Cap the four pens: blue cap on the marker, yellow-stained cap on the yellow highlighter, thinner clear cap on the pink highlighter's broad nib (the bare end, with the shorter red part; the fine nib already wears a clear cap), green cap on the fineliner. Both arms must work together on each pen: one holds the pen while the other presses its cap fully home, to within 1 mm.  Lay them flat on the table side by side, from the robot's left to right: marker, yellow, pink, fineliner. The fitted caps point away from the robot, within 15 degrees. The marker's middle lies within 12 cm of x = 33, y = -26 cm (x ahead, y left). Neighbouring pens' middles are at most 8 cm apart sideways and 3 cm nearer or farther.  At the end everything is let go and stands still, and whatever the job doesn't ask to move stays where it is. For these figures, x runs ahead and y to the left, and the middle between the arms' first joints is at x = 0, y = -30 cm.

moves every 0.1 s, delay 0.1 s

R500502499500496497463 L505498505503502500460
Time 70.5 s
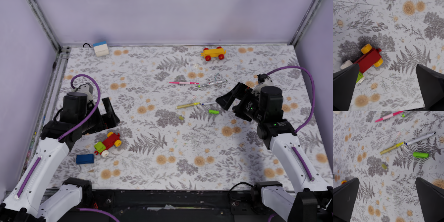C560 R548701373461546580577564501086 L441707357520573565594467509085

R501505499500492494463 L510496510505504500460
R501507498500488492473 L514494515508506500464
R500505498501485491500 L517493519511507500491
R505503502502484490500 L526495522511510500494
R508500507503483489500 L536498523511513500500
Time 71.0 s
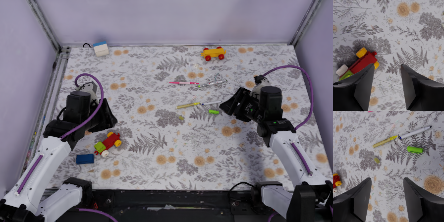C560 R549705371459551576580560503049 L444707358522572566594467504039

R512500510504483488500 L543500524511516500500
R512502510503482488500 L545502524511516500500
R512503509503482488500 L545502524511516501500
R512503510503482489500 L546498525513516500500
R512504510502482489500 L547498525513516500500
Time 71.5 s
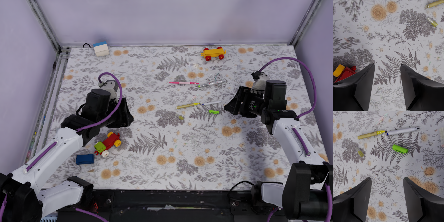C560 R555711374455559567586548516049 L460712363535569564593468483039

R513504509502481489500 L547496526513516499500
R512504509502481489500 L547493526513516499500
R512504509502481489500 L549491528514516498500
R512505508502481489500 L552487529514517497500
R512504508501482490500 L552485528514517496500
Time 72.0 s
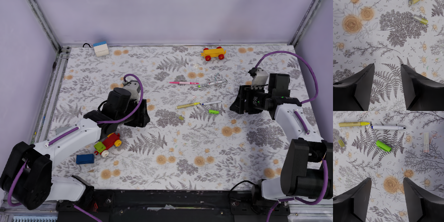C560 R561716377453567557588537530049 L475719368544568559590473465039

R513505509501482490500 L553486527514518496500
R514505509501482490500 L554487526513519496500
R513505509501483490500 L553488524513518496500
R514506508500483490500 L554489524512519496500
R515506508500483490500 L555490522512519496500
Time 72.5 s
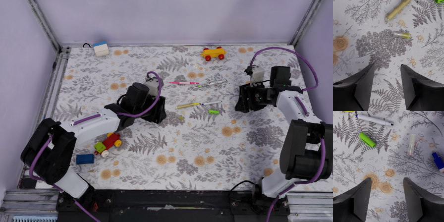C560 R567721381453574547586526545049 L491723375554565554582477447039

R516507509500483489500 L553490522511519496500
R518508509499484489500 L554491521511519497500
R518509508499483488500 L554492520511520497500
R518508508499484488500 L552491520511519497500
R519509508499484488500 L553493519510520497500
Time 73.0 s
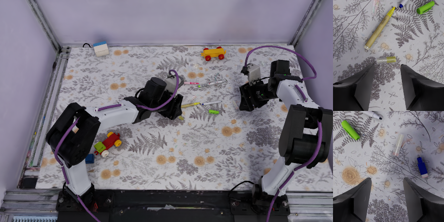C560 R572726385455581538579517559049 L507726381563563546570481431039

R519509508499484488500 L552494518510520497500
R519508508498485489500 L551494517509519497500
R517508507498485489500 L550497514509520497500
R515507507498485488500 L550498513508520498500
R513506506498485489500 L548499512507520499500
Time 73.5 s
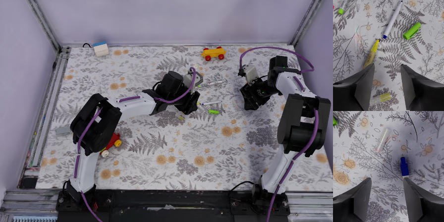C560 R578731388460587529569508572049 L524729388571559538555486418039

R509506506498484488500 L549498512508522498500
R506506505499484489500 L546497510509522498500
R502505503499486490500 L540497507509521498500
R497506503499487492500 L529499506509520498500
R496507504499488493500 L521500506509521498500
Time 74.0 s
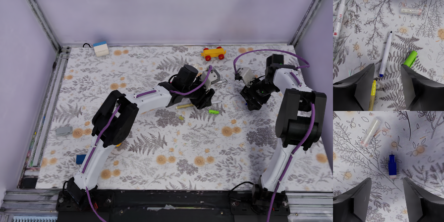C560 R582735390469592523559500581049 L539731395578556528537494407039

R497510503499491496500 L514502505508519498500
R498511502499494498500 L511503504507516497500
R498509501499496499500 L505505503505511498500
R498508500 L503504503503508497500
R497507498498498500500 L503500504503505497500
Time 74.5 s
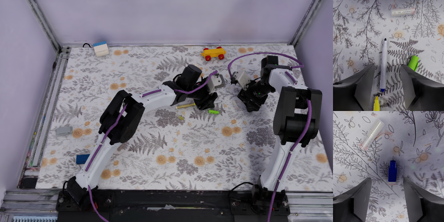C560 R581739391471594520553498585049 L543736395581556518522499402039

R497507500 L504498503502504497500
R497507502498498500500 L504498504502504497500
R497506504 L504499503502503497500
R497502505 L505499504502503497500
R497498506 L506497506502503496500
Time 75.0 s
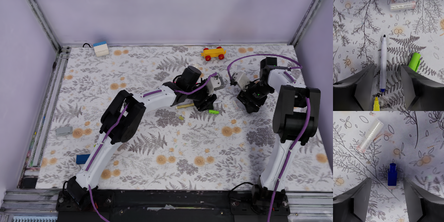C560 R582741391472594518553500585049 L543739395581556516520499402039

R497496506 L507495506502503496500
R497496507 L507493506503503496500
R497496506 L506491506503503496500
R497496506 L506491505503503496500
R497496505 L506491505503503496500
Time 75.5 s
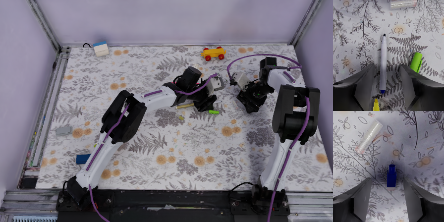C560 R582741391472594518552499585049 L543740395581557516520499402039

R497498502 L506491505503503496500
R498500499 L505491505503502496500
R499501496 L504492505502502496500
R499501496 L502494503501501497500
R499500497 L501496502
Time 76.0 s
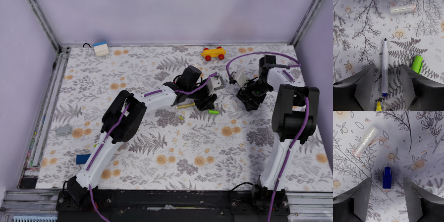C560 R581741393472594519551498586049 L544739396583554515518500402039

R499500498
hold
hold
hold
R503505500500500501493 L505509499500500501494
R506509501500501501493 L510516498500500500494
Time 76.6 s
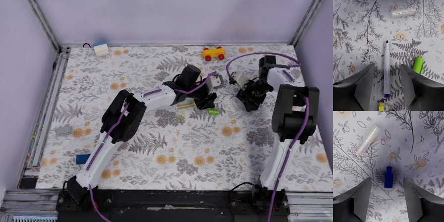C560 R581741392472594518551499586049 L545738396584553515518500402039

R506511500500501501480 L509518498500500501486
R504511499500501501484 L506518496499500501490
R503507500500501501462 L503513496499500502470
R503507499500501501472 L501513495499499503476
R503507494498501501483 L498515492497499504486
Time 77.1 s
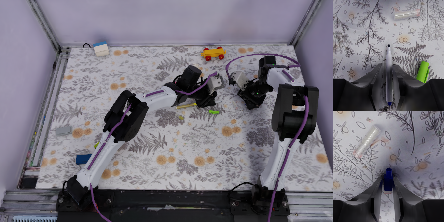C560 R581742393471594517550499586015 L546740398585551515517501401011

R502507489496500501489 L495517490495499506493
R502494496500499501489 L496501491494498504493
R503481502503497500489 L497485492492496503493
R499468506510493500490 L493468487489494501493
R495454511518490499490 L488451483486491498493
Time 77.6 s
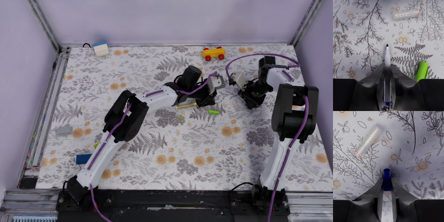C560 R581742392471594517549500587012 L546740397584552515517499402008

R491454510522489499490 L482447473485490497493
R488459507523488499490 L477446464485491496493
R487473504520489499490 L476454463486491496493
R483485502519487499490 L477467459484492496493
R481488502520486499490 L479477457483492497493
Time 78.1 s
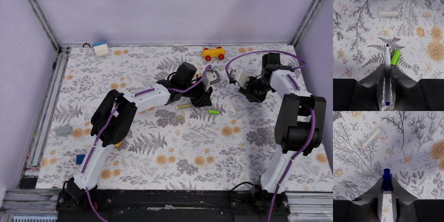C560 R579730393470590531538482591012 L539727388584553514526484405008

R486488504518490500490 L486484466487494497493
R485483507521489500490 L495483477490495497493
R484481509523488499490 L501482487492495496493
R481483504524486499490 L503484491494497497493
R478481504526484499490 L504485491496498497493
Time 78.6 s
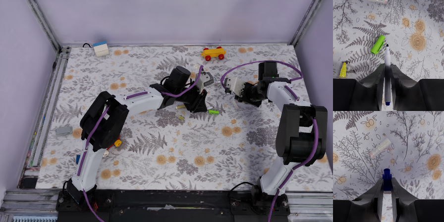C560 R573730391466585540525467591012 L534726381583554513532471410008

R478480506527484499490 L503485492498499498493
R479479507528484499490 L503485492
R479479507528484499490 L503485492
R479478506529484499490 L503485493
R478477506529484499490 L503485493
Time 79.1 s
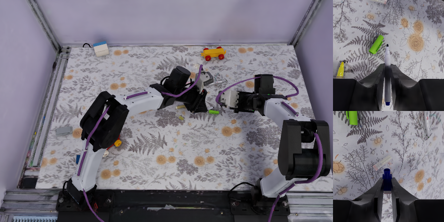C560 R566728388459576551508447584012 L535725380584554512533469411008

R478476505529484499490 L502486494
R477475506529484499490 L501487496
R478475505529484499490 L499493498
R478477503528485500490 L498501499
R478479501526486500490 L497508499
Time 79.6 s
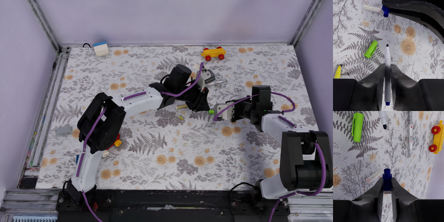C560 R559726386450563560492428569012 L536720379585551513532469411008

R482480501522489500490 L497509499
R485482501518492500490 L497509499
R489484500514494501490 L497509499
R491488499511496501490 L498508499
R492491497509496501490 L498506500
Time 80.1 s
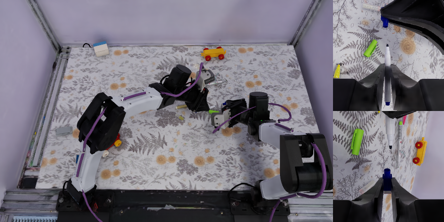C560 R553725385444554562485419557012 L536720379585551513533468411008

R492492496508497501490 L499505501
R492492496508497501490 L500504501
R491491497507497501490 L500504501
R493489499507498501490 L500503501
R496488501507499501490 L500503501
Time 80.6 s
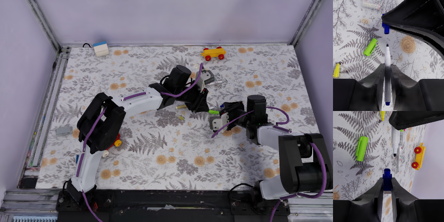C560 R551726383442553562482418554012 L536721378585552512533468411008

R498489501506500501490 L500503501
R499489501506500501490 L500503500
R499490500506500501490 L500503501
R500490501506500501490 L500503501
R500491501505500501490 L500503501
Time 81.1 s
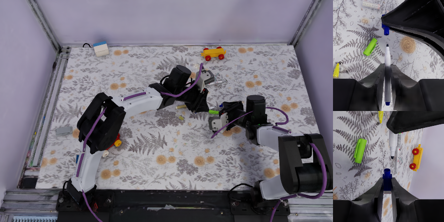C560 R550725383441552562482417553012 L535721378585552512533468411008

R500493502503500501490 L500503501
R500496501
hold
hold
R500502499
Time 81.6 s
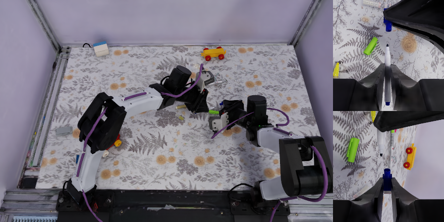C560 R550723384441549564483415549012 L535722378584552512533468411008

R500502499
R500502499
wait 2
R498501500500502502490
R495501500500503504490 L500499500
R493503499500502504490
R493504500499502503490
R496505500499502502490
R497508499498502501490
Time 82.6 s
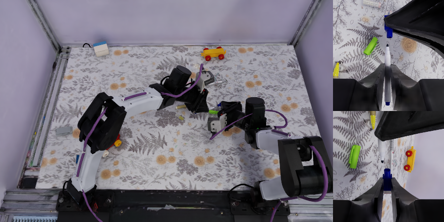C560 R548723383439547564486414549012 L535722378584552512533468411008

R498509499497502500490
R498509500497502500490
R500507501
R502507502498502499490
R502506502499503499490
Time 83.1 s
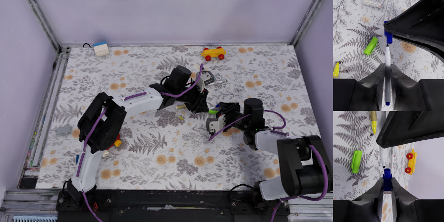C560 R546723382438546564487414549012 L535722378584552512533468411008

R502506502499502499490
R502506502499502498490
R503506501499502498490
R502504501
R501502501
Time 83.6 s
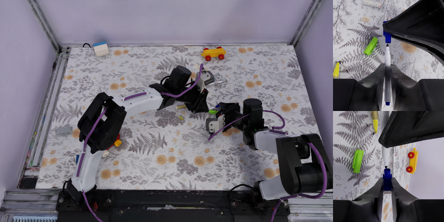C560 R546725382439547564487414550012 L535722378584553512533468411008

hold
hold
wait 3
R498499499
R496499499500499501490
R495499498
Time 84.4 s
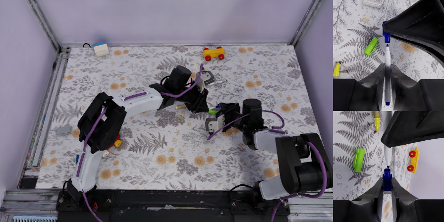C560 R546725383440547564487415551012 L535722378584552513533468411008

R495499498500498501490
R495498498
R496499498
R496498498
R496498499500498500490
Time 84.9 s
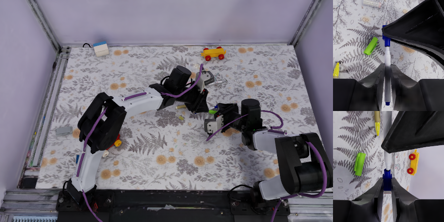C560 R545725382439547563486415551012 L535722378584552512533468411008

R497499499
R498499499
R498499499
R498499499
R498499499
R498499499
R498499499
R498499499
R498499499
R498499499
R498499499
R498499499
R498499499
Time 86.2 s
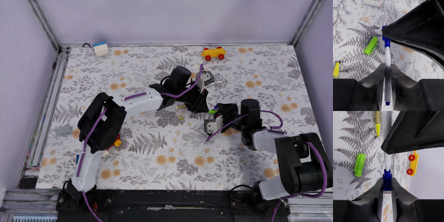C560 R544725382438547563486415550012 L535722378584553512533468411008

hold
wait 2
R502499501
R502499501
R502499501
R502499502
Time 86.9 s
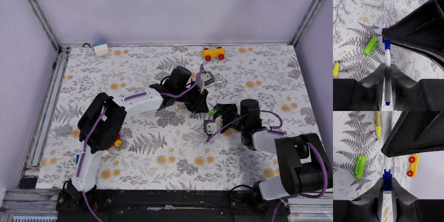C560 R543725381438548562485415550012 L535722378584553512533468411008

R502499502
R501499501
hold
R496499499500501501490 L502497502501500499493
R493499497499502502490 L503495504502500498493
R483498491499497504490 L509487506505500495493
R473497486498492506490 L514479508508501492493
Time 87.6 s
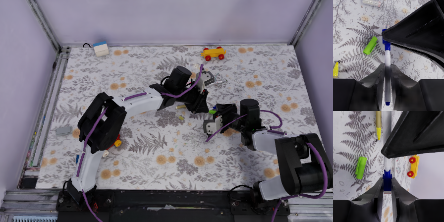C560 R543725381438548562486415551012 L535722378584553512533468411008

R468496483499488507490 L518474509510501491493
R465496480499485507490 L521469511511501489493
R470497483499487506490 L519472509510501490493
R473498484499489505490 L517475508509501492493
R479499488499492504490 L513480507507501493493
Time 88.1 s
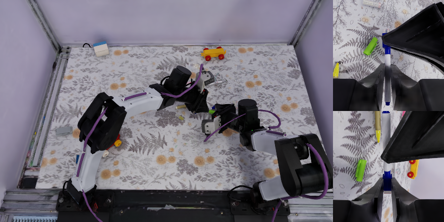C560 R542725381438548562486415551012 L535722378584552512533468411008

R485499491499495503490 L510484507506500495493
R488500493500496503490 L507487507504500496493
R491500495500498502490 L505489507503500497493
R492500495 L505490506503500497493
R494501496500499502490 L503492506502500498493
R497501497500500501490 L502494505
R500501498500502501490 L500496504501499499493
R502501500500503500490 L499499502500499500493
R504501501500504500490 L498500502
R504502500500504500490 L498500502
R504502500500503500490 L498500502
R504502500500503500490 L498500502
R503501500500503500490 L498500502
R503502500500503500490 L498500502
R504501500500503500490 L499500502
R503502500500503500490 L499500502
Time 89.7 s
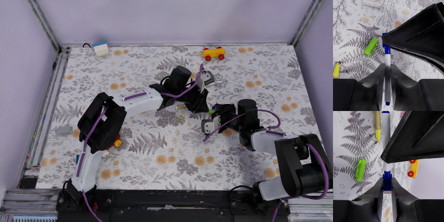C560 R542725381438548562487415552012 L535722378584552513533468411008

R503502500 L498500502
R503502500 L498501501
R503503499 L498501500
R502503499 L498502500
R502503499 L498502500
